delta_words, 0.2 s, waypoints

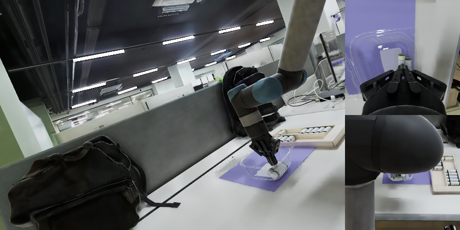R 267 332 674, 7 99 -12, 47 -14 -87, 1. Camera 381, -2 5 100, 93 37 0

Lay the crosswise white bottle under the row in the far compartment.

R left 4 down 7 away 6 tipaway 0 close 1
